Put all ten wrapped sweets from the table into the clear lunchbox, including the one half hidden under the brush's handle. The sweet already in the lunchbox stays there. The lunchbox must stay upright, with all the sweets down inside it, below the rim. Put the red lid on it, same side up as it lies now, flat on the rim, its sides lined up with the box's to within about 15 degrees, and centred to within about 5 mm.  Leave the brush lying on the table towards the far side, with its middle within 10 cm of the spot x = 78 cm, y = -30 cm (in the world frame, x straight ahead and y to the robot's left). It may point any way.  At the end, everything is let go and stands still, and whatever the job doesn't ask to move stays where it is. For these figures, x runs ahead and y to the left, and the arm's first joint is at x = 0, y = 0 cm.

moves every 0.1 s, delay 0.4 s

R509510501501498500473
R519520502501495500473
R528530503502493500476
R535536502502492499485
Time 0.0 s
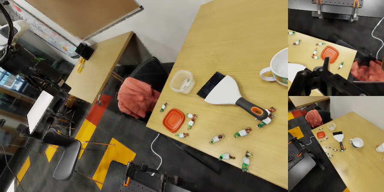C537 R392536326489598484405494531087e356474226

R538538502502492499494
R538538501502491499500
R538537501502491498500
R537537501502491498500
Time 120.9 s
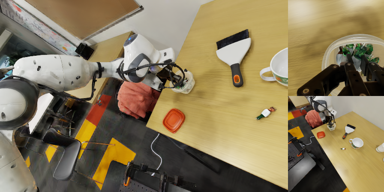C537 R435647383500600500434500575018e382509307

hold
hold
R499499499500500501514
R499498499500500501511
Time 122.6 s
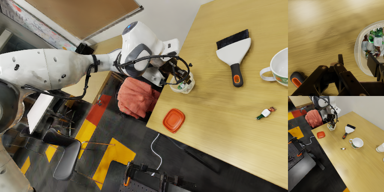C537 R449636372501600498441502581046e385502301

R529505470504504501500
R530506471505504501500
R530507471505504500500
R531509472505504500500
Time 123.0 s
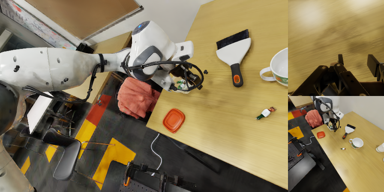C537 R460638360500600495446504584046e390502298

R531511472504505500500
R532512472504505500500
R533512473504505499500
R534512474504504499500
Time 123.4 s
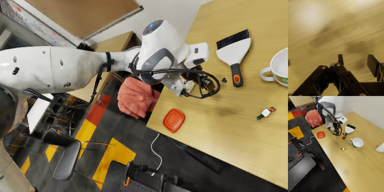C537 R470640349500600496451503587046e394503296

R536512475504504499500
R537512476504504499500
R538512476504505499500
R537513477504505499500
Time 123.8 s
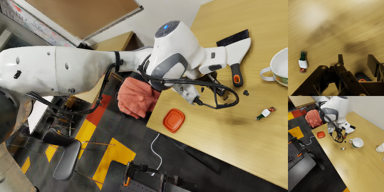C537 R478642339499600496456503590046e399504294

R535513480504504499500
R528512486504503499500
R524511490504502499500
R520510493504502500500
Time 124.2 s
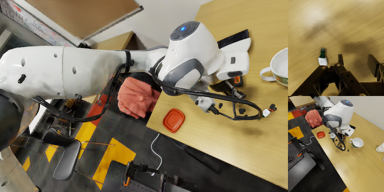C537 R488644329499600496461503592046e404506292

R517509495504501500500
R515509496504501500500
R513508497504501500500
R510507499504500500500
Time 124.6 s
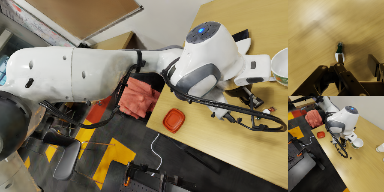C537 R495646323500600496465503594046e408509291

R508507501504500500500
R508509501504500500500
R508510501504500500500
R508511501504500500500
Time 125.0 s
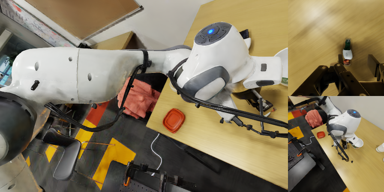C537 R498648320500600496467503594046e410511290

R507509502504500500500
R505507504504500500500
R504505505504500500500
R503504505504499500500
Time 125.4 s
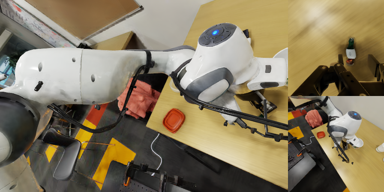C537 R499649319500600496467504594046e411512290

R503504505504500500500
R503504505504500500500
R503504504503499500500
R503503503
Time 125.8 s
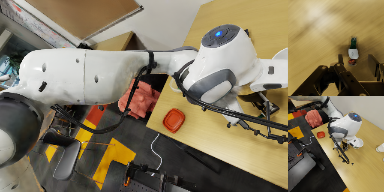C537 R500650319500600496468504595046e412513290

R502502502
R501501502
hold
hold
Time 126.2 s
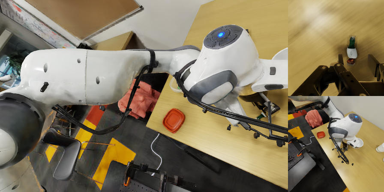C537 R500650320499600499467501594046e412513290

hold
hold
hold
R501511500500502500500
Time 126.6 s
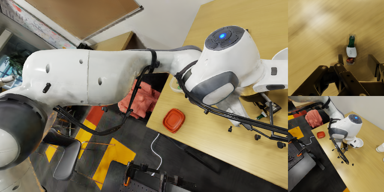C537 R501651320500600499467500594046e413514290

R502523500
R502528500
R502530500
R503524500
R503517501
R503510502501501500460
R503506502501501500460
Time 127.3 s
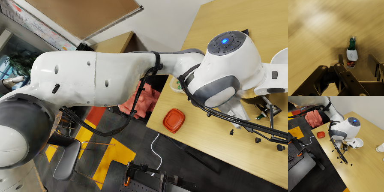C537 R501656320500600499468500595046e414516291

R502504501501501500460
R500505501500501500466
R499506500500500500475
R498506501500500500479
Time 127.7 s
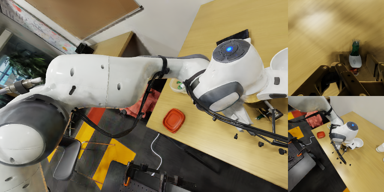C537 R501661320500600499469501595034e416520292

R495488502500499500479
R491470504500499501479
R483463512500497501490
R473458519499495501490
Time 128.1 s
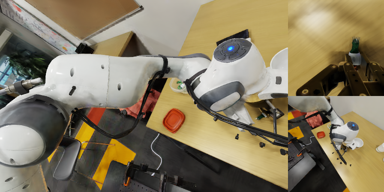C537 R502661320500600500469500595021e416519291

R462462522498494502490
R456469522497493502490
R454475521496494502490
R455480519496494502490
R457482518495495501490
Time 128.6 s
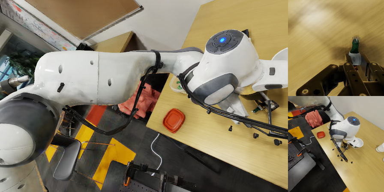C537 R500652328502600503466498594021e412516292

R458482518496495501490
R458482519496495501490
R459482520496495501490
R459482520496495501490
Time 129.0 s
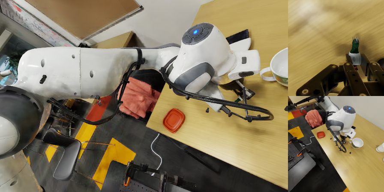C537 R489648339501600503459497591021e406511294

R459483520496495501490
R459483520496495501490
R459483520496496501490
R459483521496496501490
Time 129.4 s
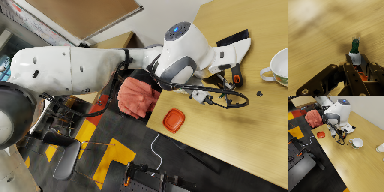C537 R479645349501600503453498588021e400508297

R459483521496495501490
R460483521496495501490
R461484521496495501490
R462484522496495500490
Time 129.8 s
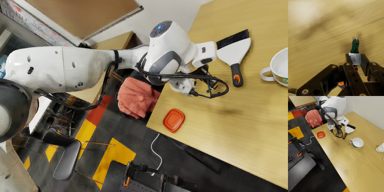C537 R471643358501600503448498586021e396506298

R463484523496495500490
R464484524496495500490
R465484525496496500490
R466487525496496500490
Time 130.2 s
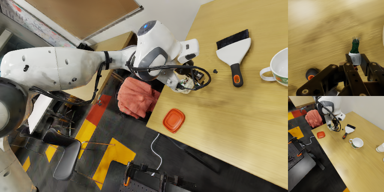C537 R459640369500600503442498582021e390505300

R466489525496495500490
R468498523496495500490
R473505520496496499490
R481509514496497499490
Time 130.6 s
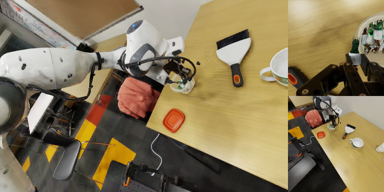C537 R448637379500600503438498578021e386505302

R489516508495498499490
R495519503495499498490
R499519500496500498490
R500517499496500498490
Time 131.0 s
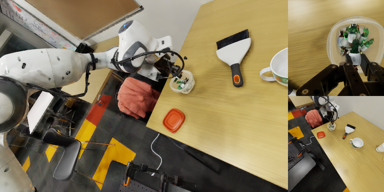C537 R439636388499600504433496574021e383506304

R500514500497500498490
R501511501498500498490
R502510501498500498490
R502510500
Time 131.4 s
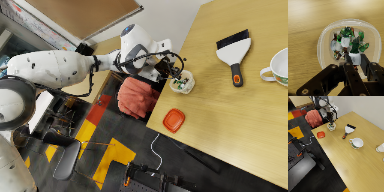C537 R437642389498600502432497573021e383509307

R502511499
R502509499
R503506499
R503503499
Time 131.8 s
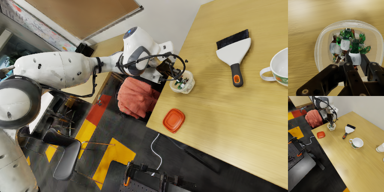C537 R436645389498600501432498573021e383511308

R503501499
R503500499
R502501499
R502501498
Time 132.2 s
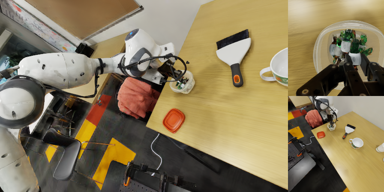C537 R436647389499600501431498573021e383513309

R501501498
hold
hold
hold
hold
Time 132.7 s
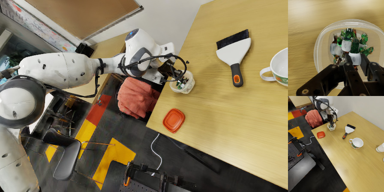C537 R437647389500600500432500573021e383513309

R500499500500500500514
R500498500500500500511
R499486499
R499474499500500500496
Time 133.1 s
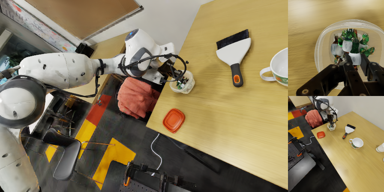C537 R437647389500600500432500573021e383513309

R492466492500501500493
R484460483
R474466471
R465474462498502501500
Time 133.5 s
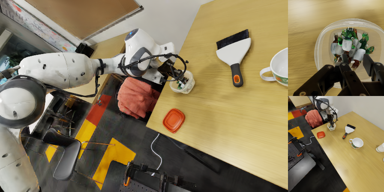C537 R437646390500600500432500573030e383512309

R461485455497502501500
R460492454
R462497454
R463500455500502499500
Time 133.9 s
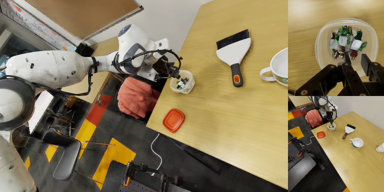C537 R434638388500600501433499574025e381506305

R464501455
R465500455
R465501456501502499500
R466501457
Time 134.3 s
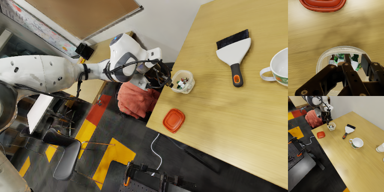C537 R423639379499600499434500575025e377499301

R467502459501503500500
R470503462
R475501469
R480502474
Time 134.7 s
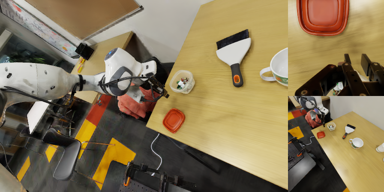C537 R414642370500600499434501575025e373495298

R483503479
R486503482501503501500
R487502485501503501500
R489501488502503501500
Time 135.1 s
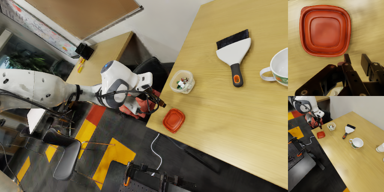C537 R407645362501600498435502576025e371493296

R492502491502503501500
R494504492502502501500
R496506493
R497507493
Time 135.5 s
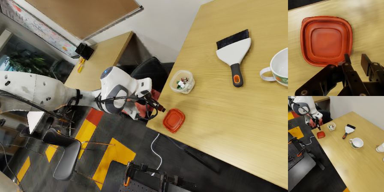C537 R404647359501600498435502576025e370493296

R499506494
R500503494
R501501494
R500500495
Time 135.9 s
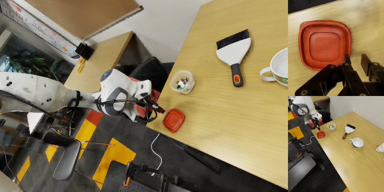C537 R402649359500600499436501577025e370493296

R500499495
R500499495
R500499496
R500498497
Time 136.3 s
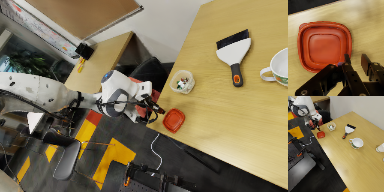C537 R402650358500600499436501577025e370494297

R500497499
R499497500
R499497500
R499497500
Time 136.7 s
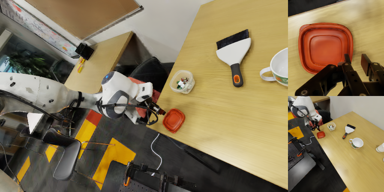C537 R402650357500600500437500577025e370494297

R499498500
R499498499
hold
hold
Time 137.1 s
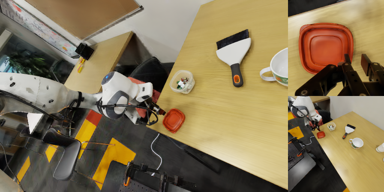C537 R402650357500600500437500577025e370494297

hold
hold
hold
R501512502499501500500
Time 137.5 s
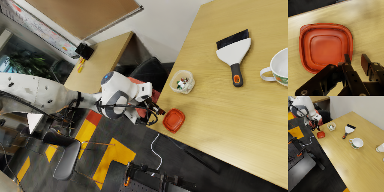C537 R402650357500600500437500577025e370494296

R501523504
R501529504
R502532505
R504530507
R505525508
R505520509
R505517509
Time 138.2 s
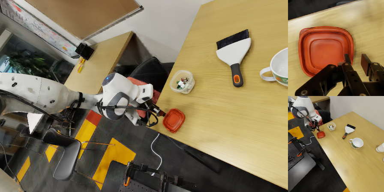C537 R401652356499600499437500578025e370495298

R504514508501500499475
R504513508501500499475
R503511507501500499478
R503511507501501500487
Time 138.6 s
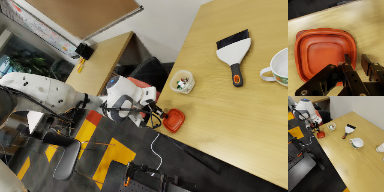C537 R401658356499600499437501578025e371498301

R503510506501501500493
R503510506500500500494
R503510506500500499494
R502510505
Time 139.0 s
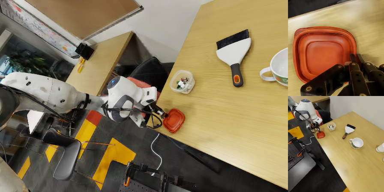C537 R402658356500600499437501578006e372499302

R501492502
R500475499
R501461500499499500494
R501448500499498500494
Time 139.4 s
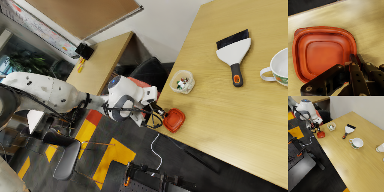C537 R402658358500600500437500578006e372499302

R503441502499497500494
R505440504498496500494
R509446509498496500494
R513454514497497500494
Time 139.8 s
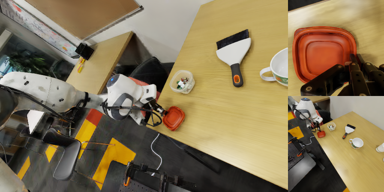C537 R403655359500600501437500578006e371498300

R518464522497497500494
R522473527497497500494
R525482531497496499494
R529489533496495499494
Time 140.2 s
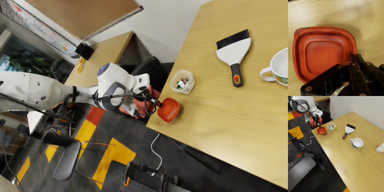C537 R405641364500600502434498575006e370491294

R532496534496495499494
R532499535496495499494
R531501536496496499494
R527502534496496499494
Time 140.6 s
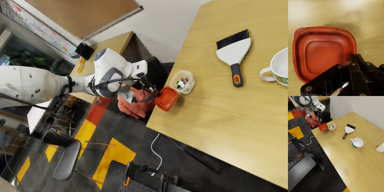C537 R411632375499600503432497573006e371492294

R521501528496497499494
R518502523496497499494
R515502518496497499494
R514502515497497499494
